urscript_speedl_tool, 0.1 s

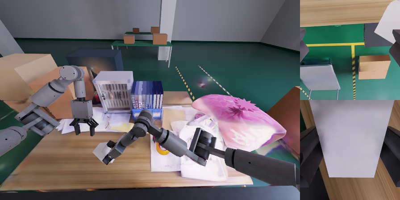R -224 621 253, -55 83 8, 34 14 93, 48. L -365 538 329, -4 91 -42, 100 1 -7, 73. Base. Camera 812, 1 64 77, 100 -2 0

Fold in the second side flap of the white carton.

speedl(in_tool([-0.019, 0.117, 0.011, -0.06, -0.16, 0.99]), a=5) # right
rq_move(99) # right
speedl(in_tool([0.000, 0.000, 0.000, 0.00, 0.00, 0.00]), a=5) # left
rq_move(0) # left
set_base([0.000, 0.000, 0.00])
